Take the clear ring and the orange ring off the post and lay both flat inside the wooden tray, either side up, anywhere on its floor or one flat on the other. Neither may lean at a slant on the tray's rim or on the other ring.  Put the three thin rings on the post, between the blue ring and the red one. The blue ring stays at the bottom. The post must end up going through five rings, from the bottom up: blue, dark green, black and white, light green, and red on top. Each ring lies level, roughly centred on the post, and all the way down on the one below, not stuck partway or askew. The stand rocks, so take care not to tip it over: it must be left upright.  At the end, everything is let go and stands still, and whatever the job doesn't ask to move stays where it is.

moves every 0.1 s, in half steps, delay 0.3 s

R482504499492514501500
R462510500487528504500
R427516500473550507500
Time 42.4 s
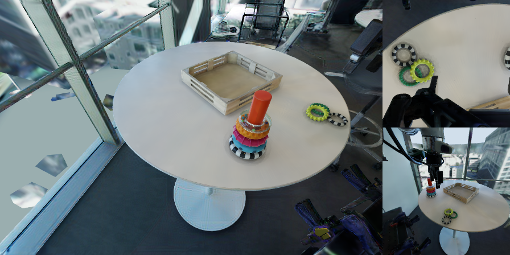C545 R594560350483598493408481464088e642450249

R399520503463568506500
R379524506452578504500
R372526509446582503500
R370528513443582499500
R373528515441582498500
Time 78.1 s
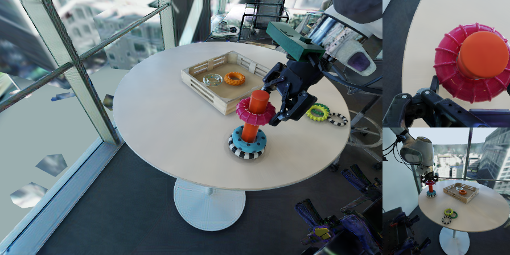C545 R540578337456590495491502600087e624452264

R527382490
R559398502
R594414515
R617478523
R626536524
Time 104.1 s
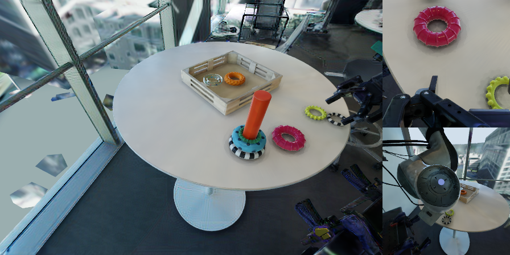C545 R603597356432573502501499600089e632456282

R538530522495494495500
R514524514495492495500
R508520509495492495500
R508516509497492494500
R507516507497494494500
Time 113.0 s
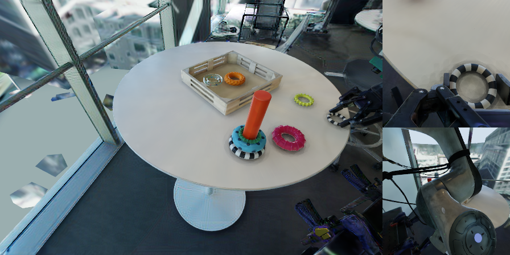C545 R616611364433574500501500600061e631465300

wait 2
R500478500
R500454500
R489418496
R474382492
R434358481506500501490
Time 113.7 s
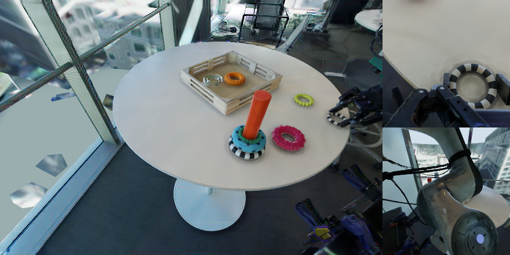C545 R616611364433574499500501600061e631465299

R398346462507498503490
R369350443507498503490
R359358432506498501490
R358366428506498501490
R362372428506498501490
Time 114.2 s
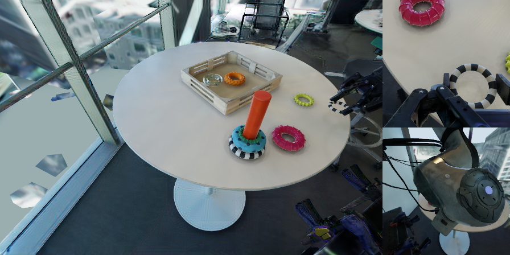C545 R608596364433575497498503600061e632458288

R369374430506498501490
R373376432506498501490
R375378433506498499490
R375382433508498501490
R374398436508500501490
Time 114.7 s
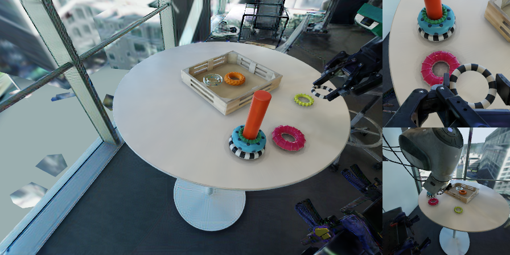C545 R581575355433574494494503600061e635451267

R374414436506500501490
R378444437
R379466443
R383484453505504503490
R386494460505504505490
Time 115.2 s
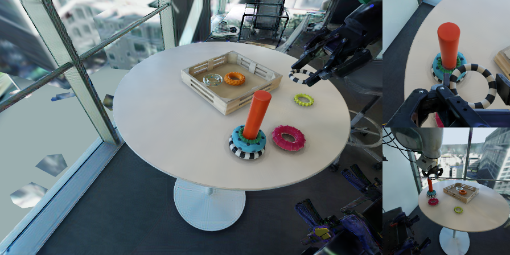C545 R555558345434575492491502600061e637450255

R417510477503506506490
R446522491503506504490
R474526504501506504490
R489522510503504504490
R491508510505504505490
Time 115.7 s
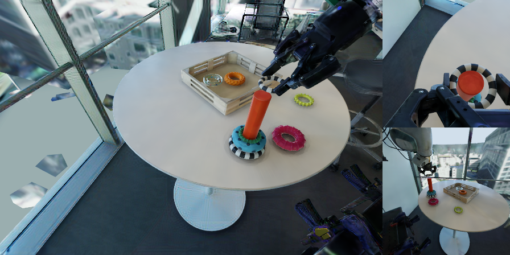C545 R536557335435576492490501599061e634450254

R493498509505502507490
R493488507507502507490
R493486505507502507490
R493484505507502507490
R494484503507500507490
